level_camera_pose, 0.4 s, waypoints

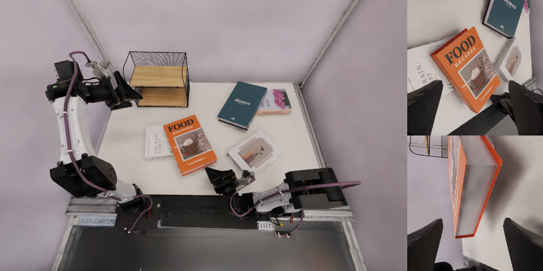R 28 769 251, -34 19 92, 26 96 -10, 75. L -274 535 467, 61 52 60, 72 -67 -16, 85. Camera 845, -1 87 50, 100 1 0
R507692313466519592526596490075 L431634367561552560572433484085

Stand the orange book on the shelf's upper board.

R501691311467512594507599490075 L432630362571546554556417496086
